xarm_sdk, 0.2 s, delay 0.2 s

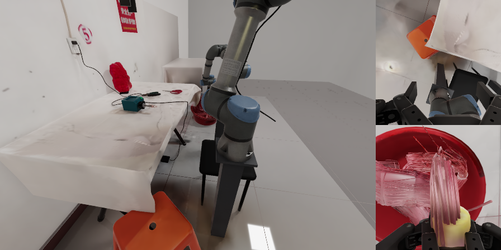R 153 -1071 409, 4 -6 -100, 15 99 -6, 32. L 334 512 1215, 0 0 -100, 31 -95 0, 86. Camera 121 932 1159, 14 -84 -52, -99 -16 0
right.set_servo_cartesian([153.1, -1070.8, 409.0, -176.8, 2.6, 171.7])
right.set_gripper_position(309)
left.set_servo_cartesian([333.7, 512.1, 1214.7, -179.9, 0.1, 18.3])
left.set_gripper_position(839)

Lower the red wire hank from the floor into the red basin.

right.set_servo_cartesian([136.9, -1154.4, 493.4, -170.6, 2.6, 171.9])
right.set_gripper_position(0)
left.set_gripper_position(841)
